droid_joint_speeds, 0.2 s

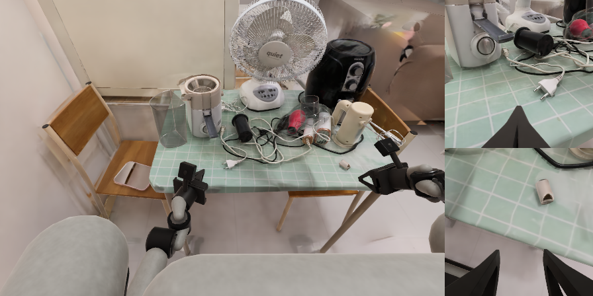R joints 26 48 30 -124 22 51 -38, 465 -390 84, 60 21 -77, 33 -94 0, 41. L joints 32 22 -6 -117 5 -4 -14, 497 119 70, 91 -39 -13, -39 -92 0, 0. Torso joints 696. Base. Camera 63 59 632, 70 0 -72, -1 -100 0

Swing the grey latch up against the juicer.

[0.00, 0.00, 0.00, 0.00, 0.00, 0.00, 0.00, 0.55, 0.00, 0.00, 0.00, 0.00, 0.00, 0.00, 0.00, 1.00, 0.000, 0.049, 0.006, 0.00]
